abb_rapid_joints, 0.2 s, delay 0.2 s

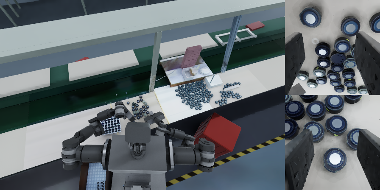R joints 126 -91 18 106 3 -91 -128, 395 -85 58, 59 27 -76, 42 -91 0, 37. L joints -127 -99 155 -103 -32 110 150, 357 82 88, 9 -21 -97, 78 62 -6, 42. Camera -134 -15 1278, 52 0 -86, 2 -100 1
T_ROB_R: MoveAbsJ [125.6,-90.8,18.5,105.6,3.2,-90.9,-128.2], vmax, fine, tool0;
T_ROB_R: g_MoveTo 37.0;
T_ROB_L: MoveAbsJ [-127.5,-98.6,154.7,-103.2,-32.5,109.6,150.2], vmax, fine, tool0;
T_ROB_L: g_MoveTo 42.3;

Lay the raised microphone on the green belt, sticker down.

T_ROB_R: g_MoveTo 36.3;
T_ROB_L: MoveAbsJ [-117.9,-100.1,162.3,-105.5,-19.9,108.9,152.4], vmax, fine, tool0;
T_ROB_L: g_MoveTo 42.7;
